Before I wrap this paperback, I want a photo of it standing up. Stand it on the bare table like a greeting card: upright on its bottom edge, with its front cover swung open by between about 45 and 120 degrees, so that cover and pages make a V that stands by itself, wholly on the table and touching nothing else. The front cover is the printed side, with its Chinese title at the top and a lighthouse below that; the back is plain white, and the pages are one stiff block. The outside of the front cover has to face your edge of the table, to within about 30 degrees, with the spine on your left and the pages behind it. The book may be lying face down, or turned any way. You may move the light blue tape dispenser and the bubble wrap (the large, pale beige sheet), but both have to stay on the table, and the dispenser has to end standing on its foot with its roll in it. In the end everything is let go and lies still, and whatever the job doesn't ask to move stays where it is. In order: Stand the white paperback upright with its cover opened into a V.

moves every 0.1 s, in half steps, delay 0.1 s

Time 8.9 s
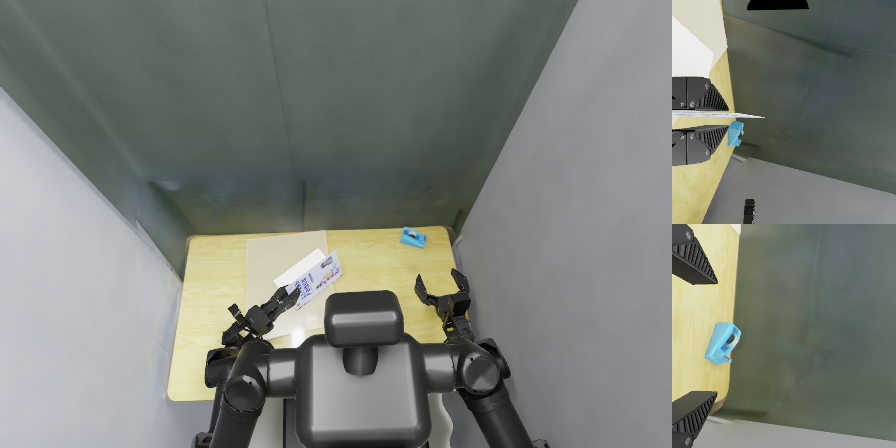C558 R573786383482525595598502518108e600751238 L461791369574495568565476428014e422772247

L493500509500500500486
L494500508502500501492
L496500505e488498506
L496500502e488496503
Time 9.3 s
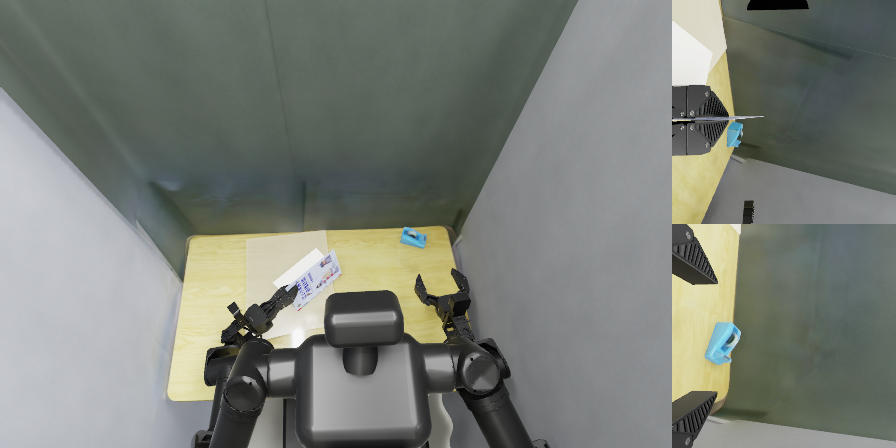C558 R573786383482525595598502518108e600751238 L461791370574495567565476427002e422772248

hold
hold
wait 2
L504492518496516505499
L508484535493530509499
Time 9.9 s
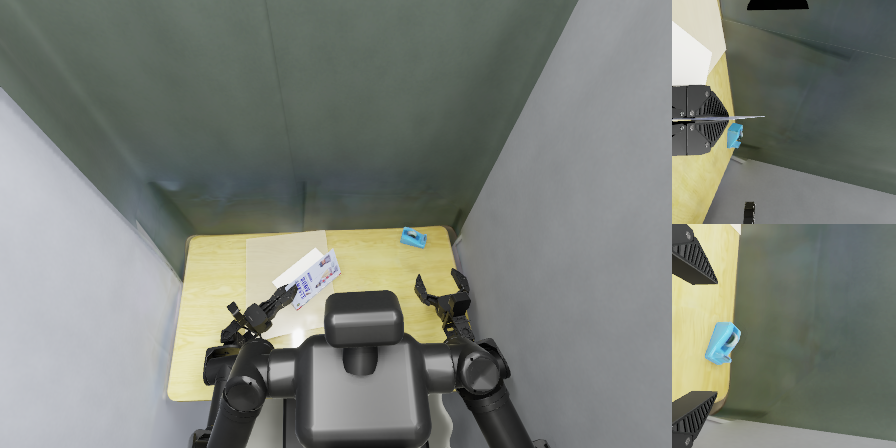C558 R573786383482525595598502518108e600751238 L461791371576496565562475426002e417772252

L511476547493538515499
L514474547494538513499
L515474545496534512499
L516478538497528510499
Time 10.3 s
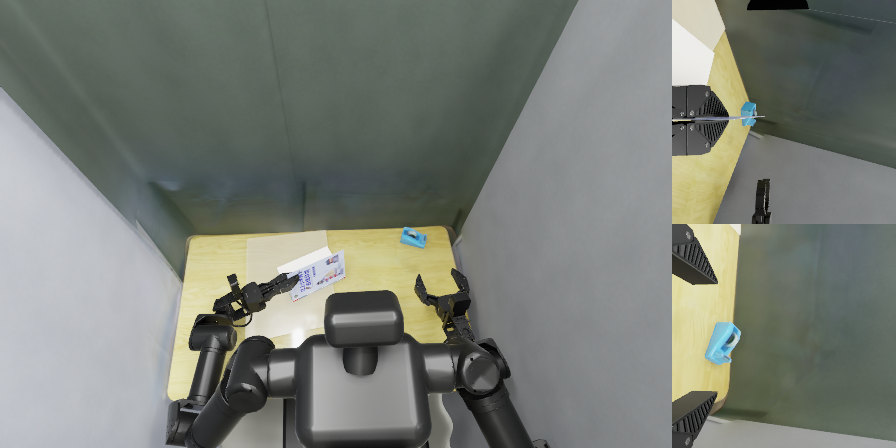C558 R573786383482525595598502518108e600751238 L463787379590507543543475413002e404771268

L514480531498522509499
L508486519499512504499
L508488516500510503499
L509492515499512504499
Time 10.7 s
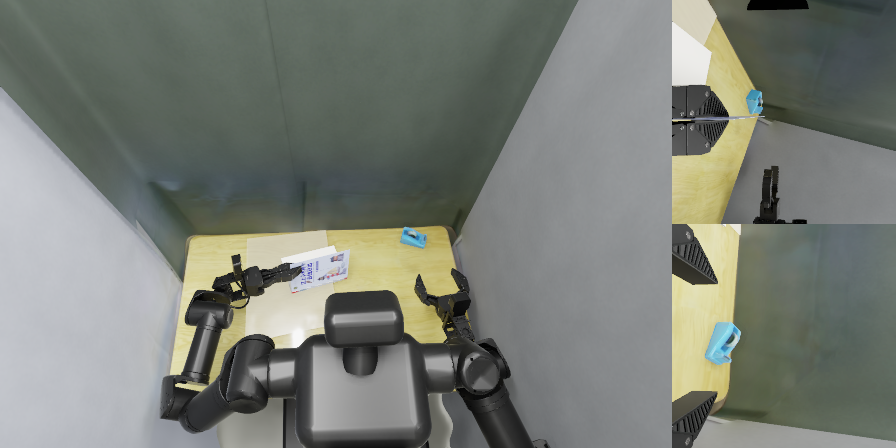C558 R573786383482525595598502518108e600751238 L465785384594512532534475409002e399770280

L508488516501512506499
L507490513502510504499
L506490512500508503499
L506492512500508503499
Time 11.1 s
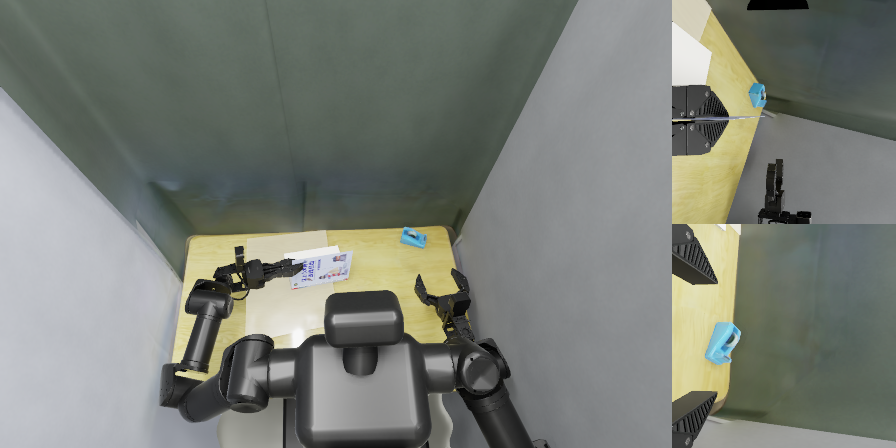C558 R573786383482525595598502518108e600751238 L467784386596515525528476407002e398769286

L506490512500508503499
L505492509500506503499
L503494505
hold
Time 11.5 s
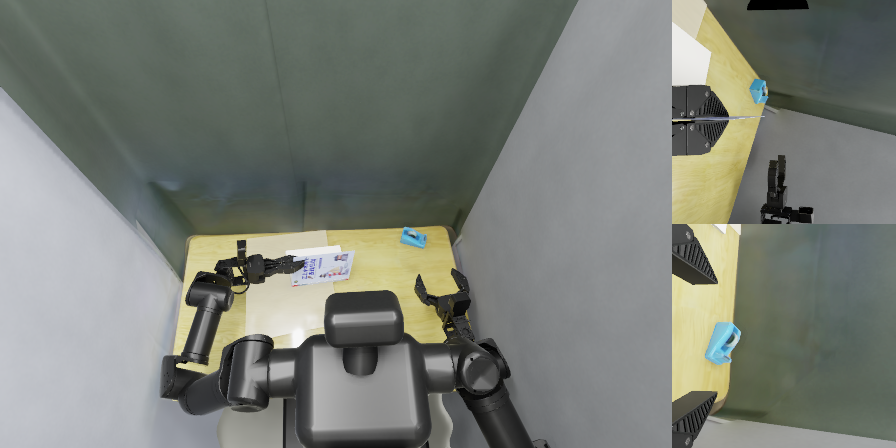C558 R573786383482525595598502518108e600751238 L467783388596516521525476406002e397768291

hold
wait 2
L513490516499516507499
L529482531499530514499
L535472543502534517499
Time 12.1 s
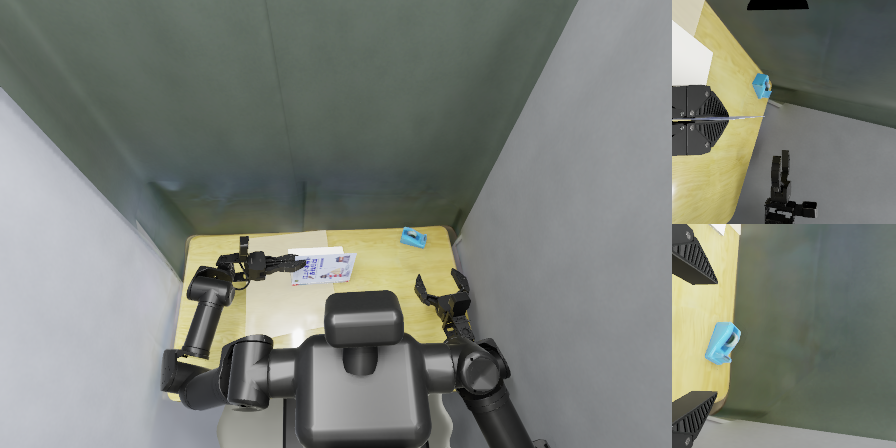C558 R573786383482525595598502518108e600751238 L470782390597521511516476404002e398767300

L536474539502534517499
L538476535502534517499
L540476534502534517499
L542476531504534518499
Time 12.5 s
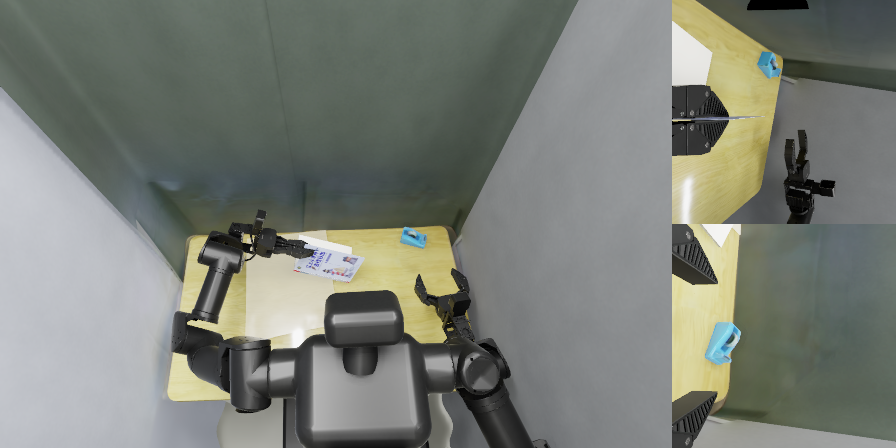C558 R573786383482525595598502518108e600751238 L477778396593533486494477403002e403761322

L542476528505534519499
L544478522506532518499
L546480516508530519499e538440578
L554478497510518526499e507442546
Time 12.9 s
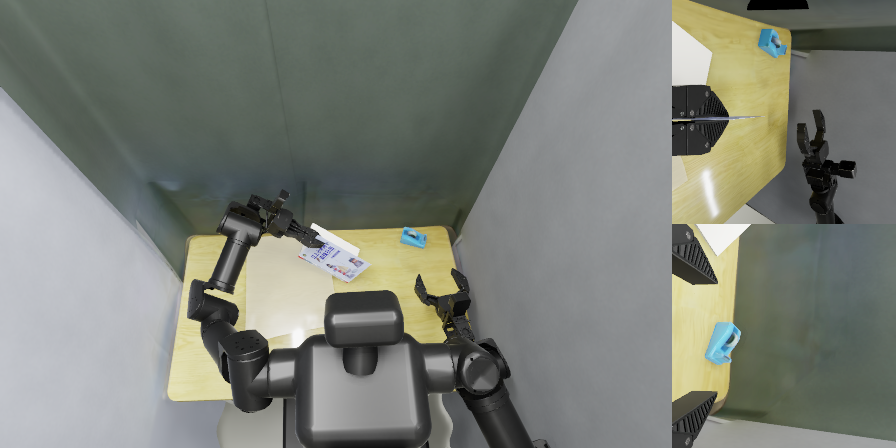C558 R573786383482525595598502518108e600751238 L486774400583546467474479406002e411754338

L556476483514506534499
L538482481511504522499
L542486480512504520499
L553492475513500528499e501460521
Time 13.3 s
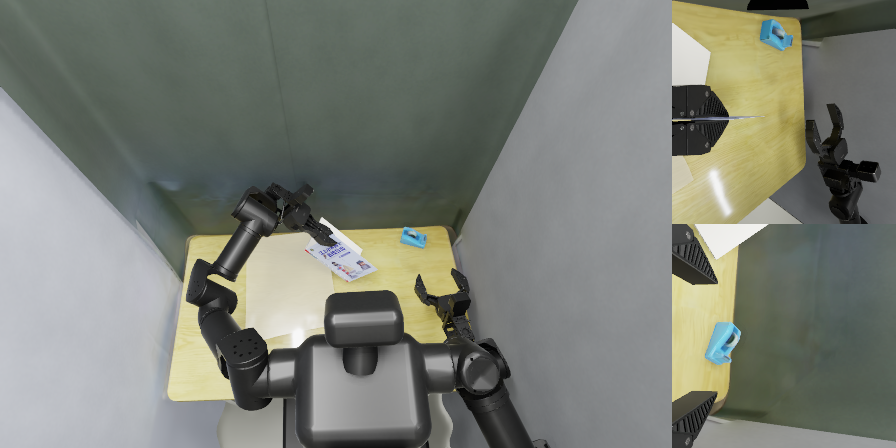C558 R573786383482525595598502518108e600751238 L497771397570565471477482404002e412745345

L546488478511502522499e499462520
L541494477510504523499
L553498475514500531499
L546496478514504521499
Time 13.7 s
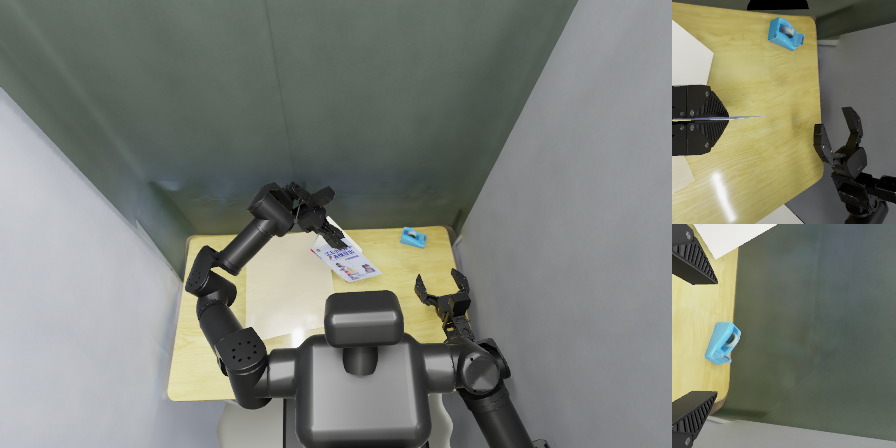C558 R573786383482525595598502518108e600751238 L505770393558578476480485403002e414739349

L546500478511504522499
L553508478512500530499
L546504478511504522499
L542508480509502520499
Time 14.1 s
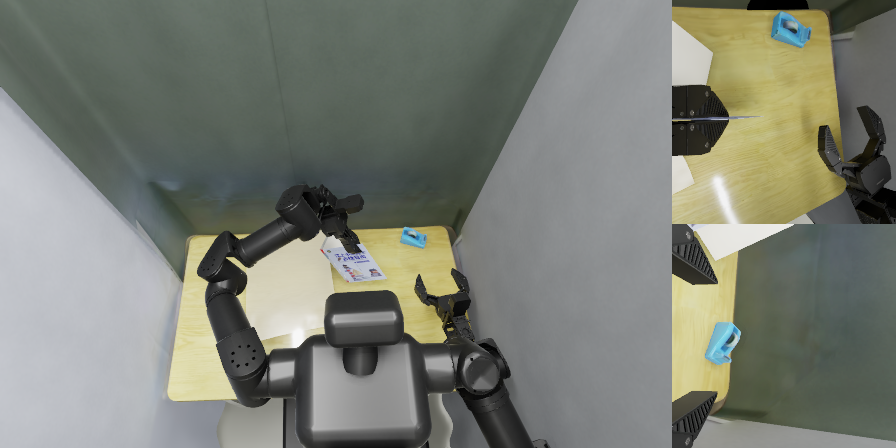C558 R573786383482525595598502518108e600751238 L515770388543588482481489402002e425731356

L552516480512498530499
L546512480511504522499e556456526
L536516483508504519499
L533518488508500522499
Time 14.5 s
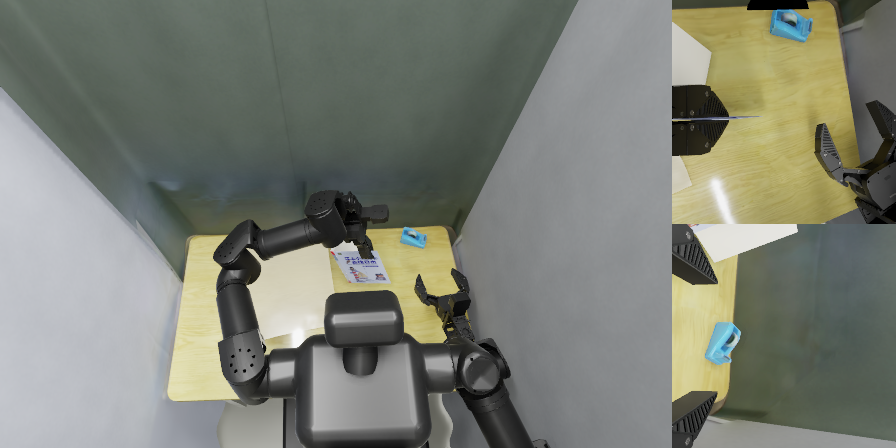C558 R573786383482525595598502518108e600751238 L522772386531594487482492402002e434725360

L535518485508502522499
L524518489505500517499
L520518491504500514499
L517516491504500511499
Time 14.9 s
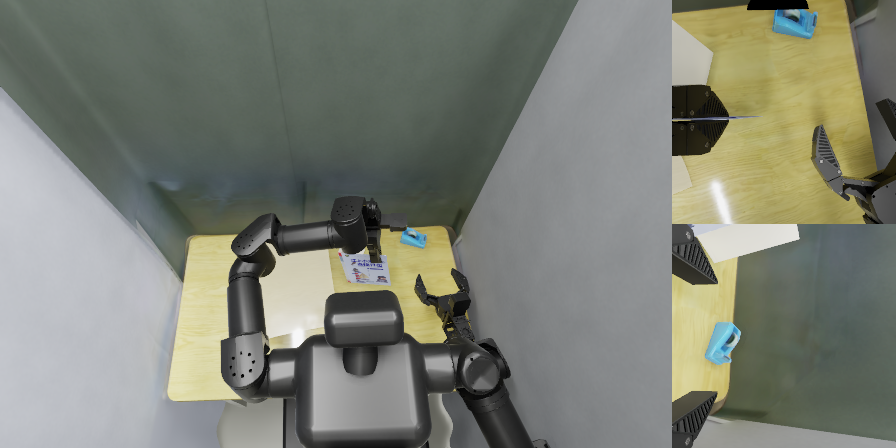C558 R573786383482525595598502518108e600751238 L529775383519598492483495402002e444720362

L511512493502500507499
L507510495501500506499
L508512496501500508499
L511512493501500508499
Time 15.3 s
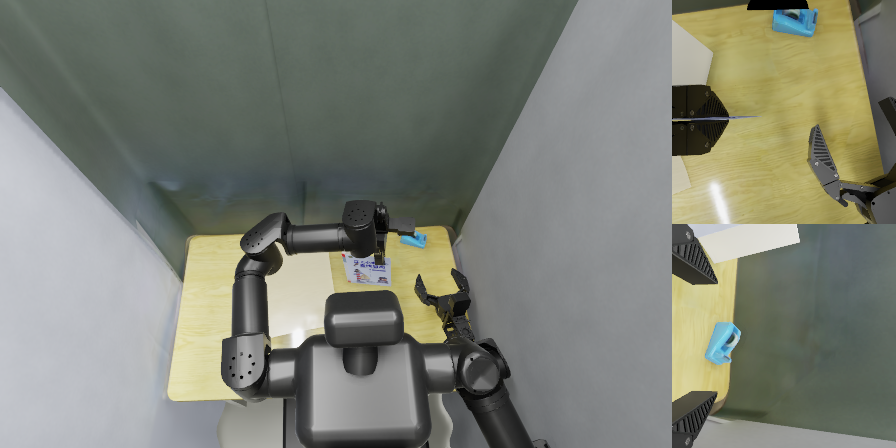C558 R573786383482525595598502518108e600751238 L531776382514599494483496402002e450719362

L508512493502500507499
L508512493501500506499
L508512493501500506499e521482499
L504510495e513484500
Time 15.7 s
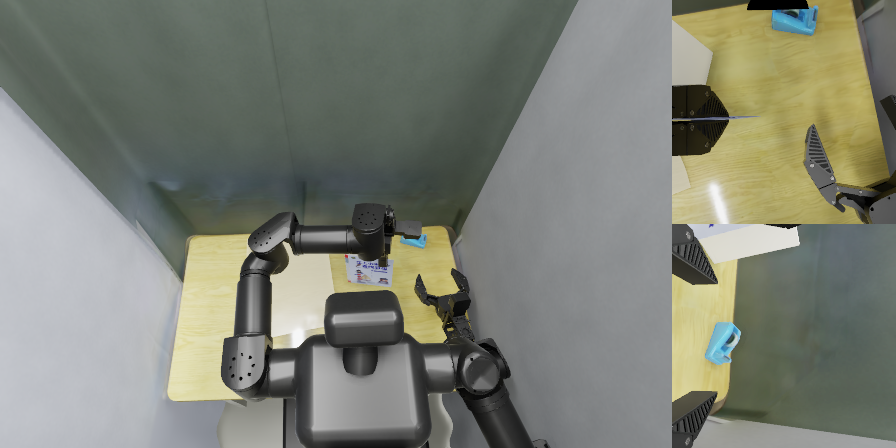C558 R573786383482525595598502518108e600751238 L533778381511599495483497401002e453717362

L498506499
L500504497
L501504496
L498504496
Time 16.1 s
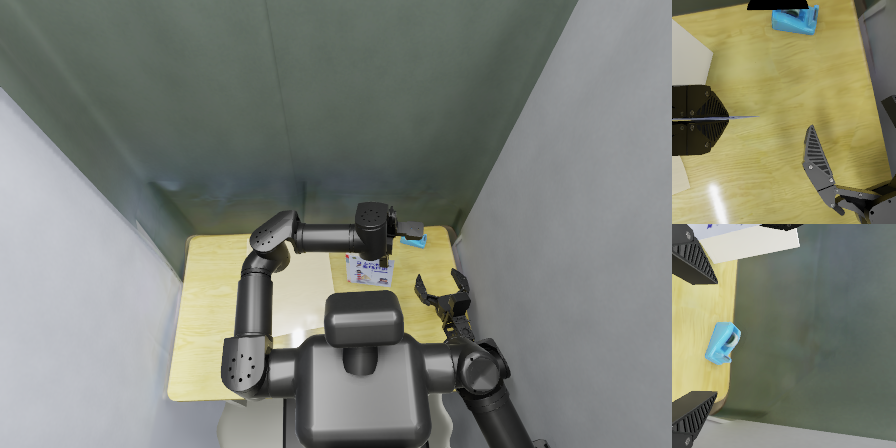C558 R573786383482525595598502518108e600751238 L533778382510599496483498401002e454715362

L498504496
L498504496
L498504496
L500504497
L500504497
L500504497
L498504496
L498504496
L500504497499502502533
L500504497499500502533
L500498503500500500526
L502496504501500498510
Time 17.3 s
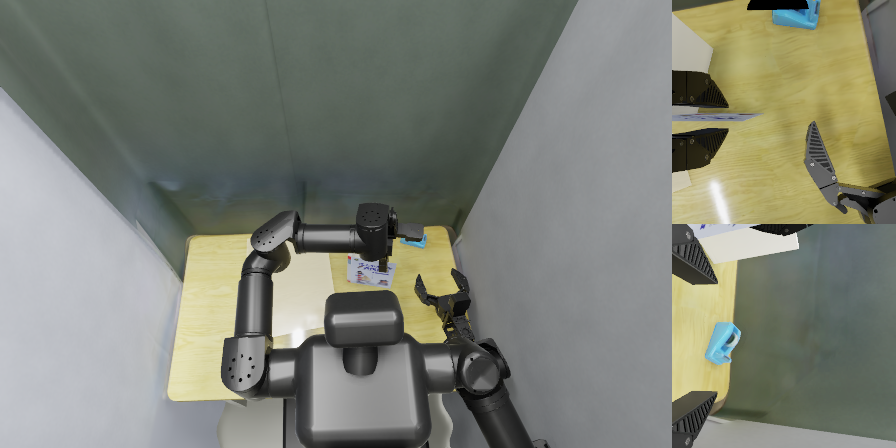C558 R573786383482525595598502518108e600751238 L533779381509599494483496402031e455715362

L502496504
hold
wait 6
L497478500
L497454500
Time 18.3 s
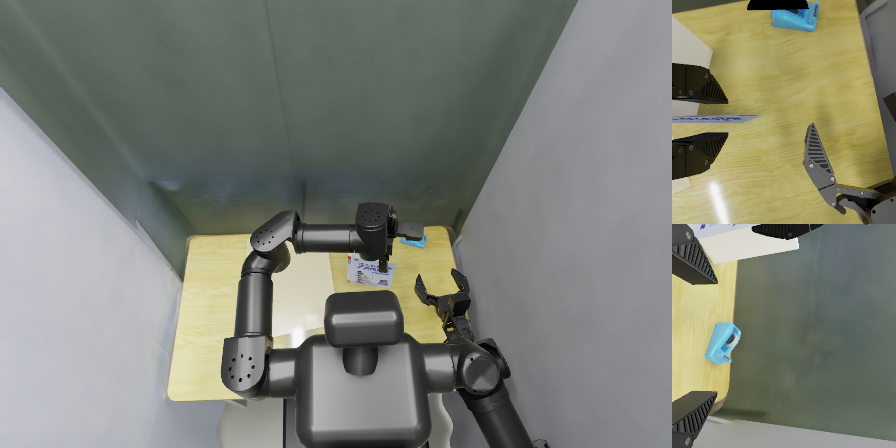C558 R573786383482525595598502518108e600751238 L533778381509599494483496402033e454714362

L496440505
L495440506
L485436506
L476432504
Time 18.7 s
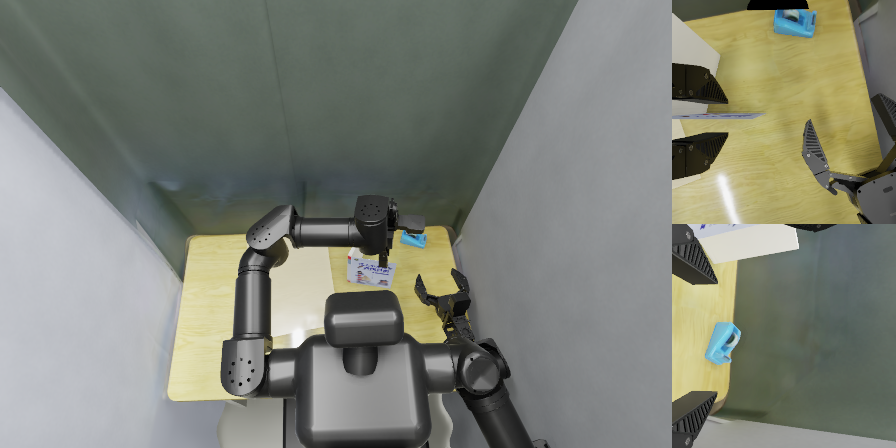C558 R573786383482525595598502518108e600751238 L531766381509599494483496402033e451707362

L458446502502500491500
L442462500502500481500e403498494
L454480497500500484500e423506495
L455484495501502483500
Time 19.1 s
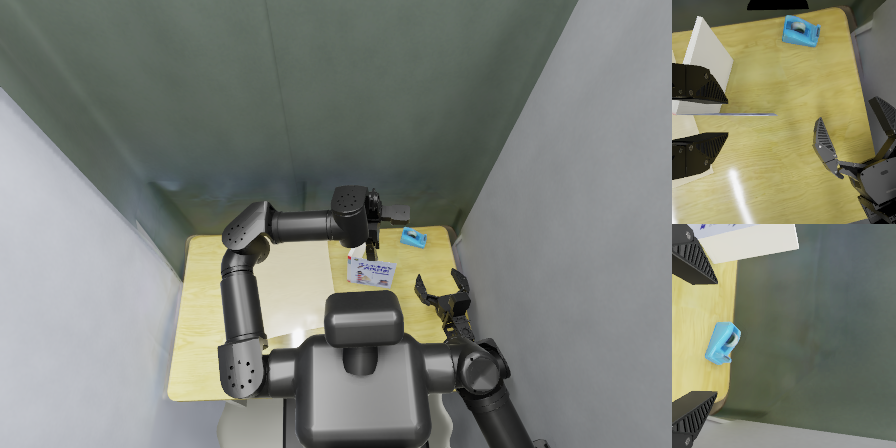C558 R573786383482525595598502518108e600751238 L522757382518598495484498401033e438704361

L449490493501502480500
L445492495501500480500
L472496490500502490500
L478496493499500492500
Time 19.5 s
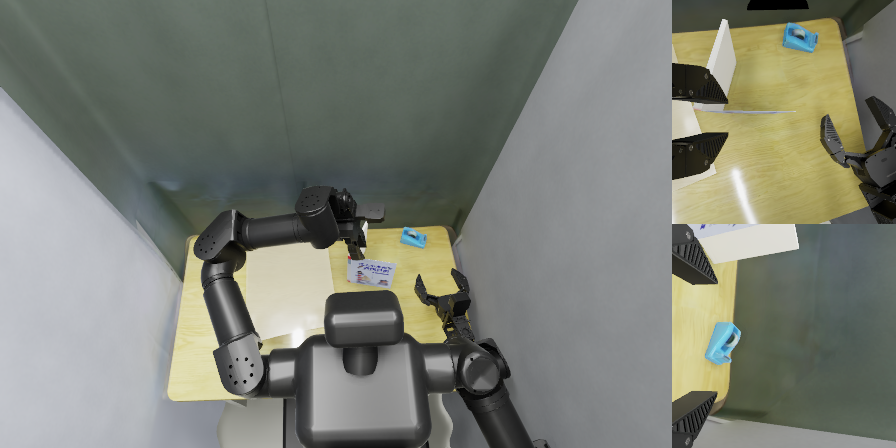C558 R573786383482525595598502518108e600751238 L512755381529596496483501401033e423709358

L477496494500502490500
L473496499500500490500e454504481
L478498495499500492500e462498483
L482494501
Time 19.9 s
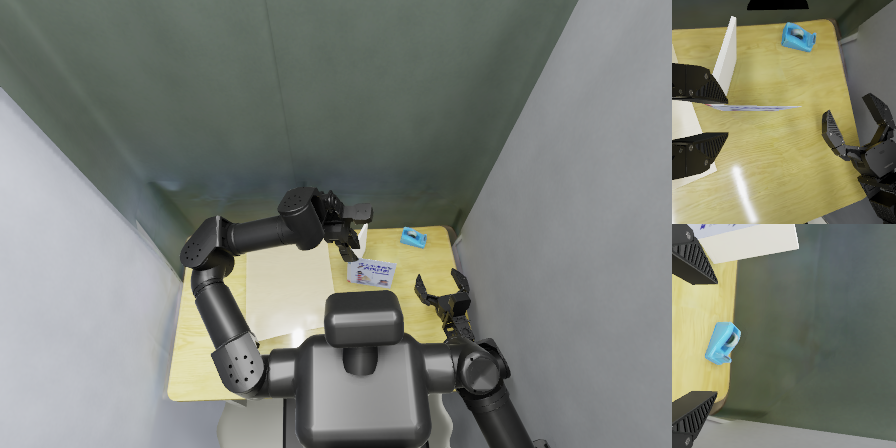C558 R573786383482525595598502518108e600751238 L508755380535594496483502401033e416711355

L486496499501500496500
L490498497
L488498498499500494500
L490498497
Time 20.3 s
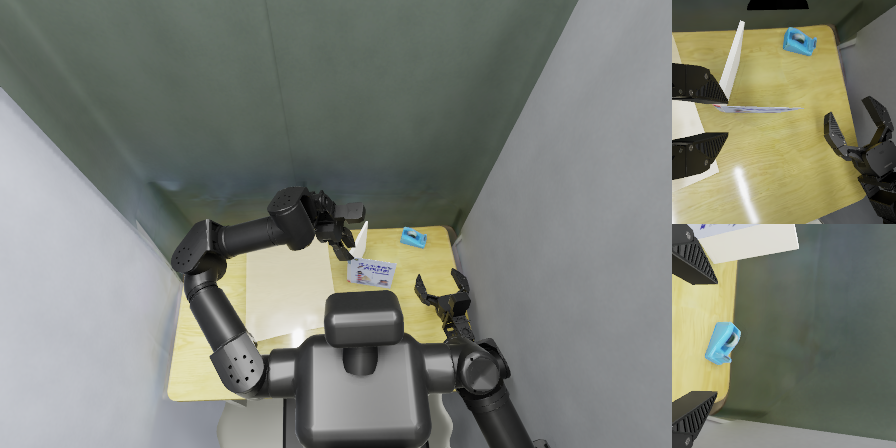C558 R573786383482525595598502518108e600751238 L505753380538593497483503402033e412712353

L488500498498500496500
L495500496
L498502496e494492495
L501502496e495492496
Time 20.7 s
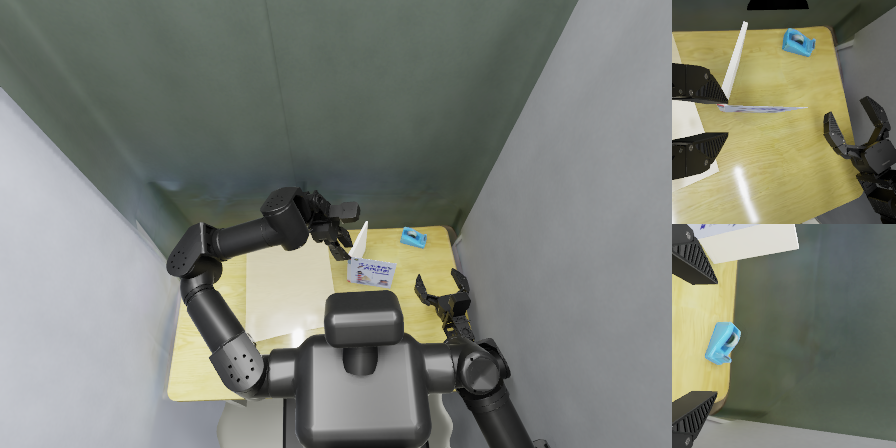C558 R573786383482525595598502518108e600751238 L504754380540592496483503401033e410713352

hold
hold
hold
hold
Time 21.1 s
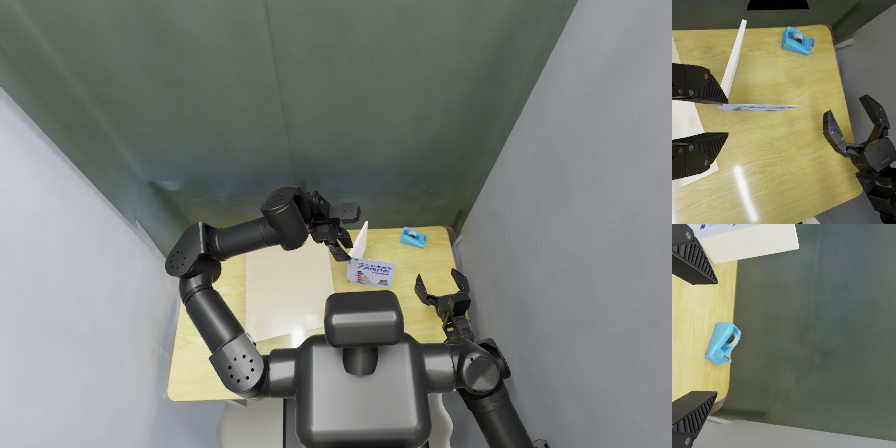C558 R573786383482525595598502518108e600751238 L504754380539592496483503401033e409712351

hold
hold
hold
hold
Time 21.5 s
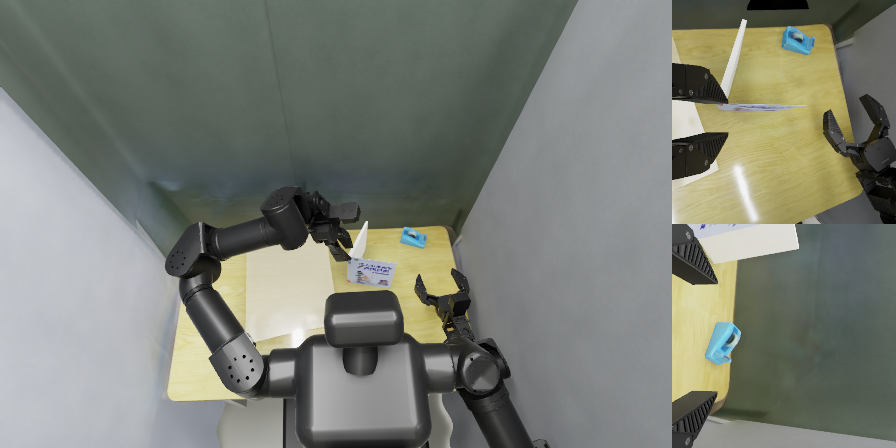C558 R573786383482525595598502518108e600751238 L504754380539592496483503401033e409712351

hold
hold
hold
hold
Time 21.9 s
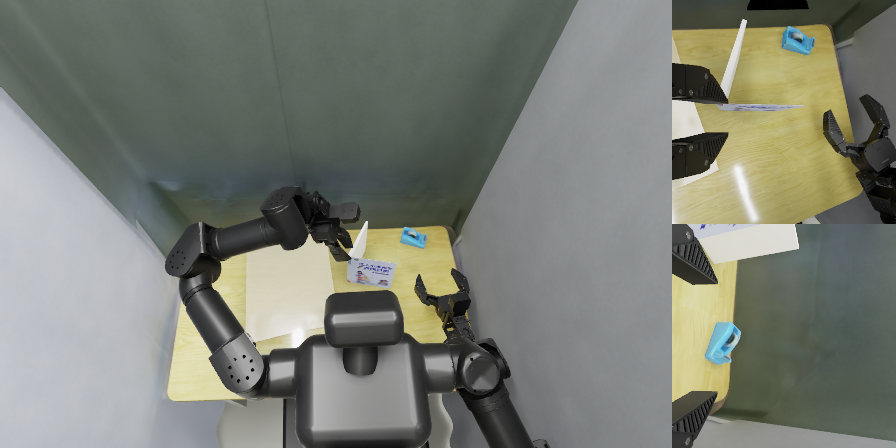C558 R573786383482525595598502518108e600751238 L504754380539592496483503401033e409712351

hold
hold
hold
hold
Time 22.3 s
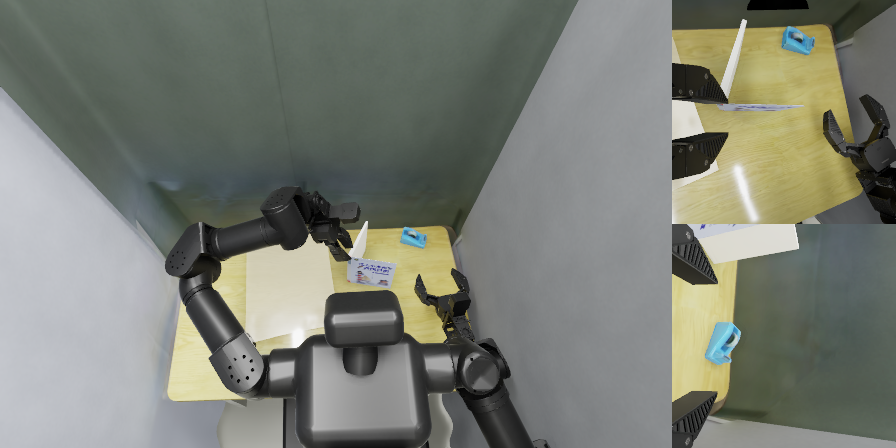C558 R573786383482525595598502518108e600751238 L504754380539592496483503401033e409712351

done
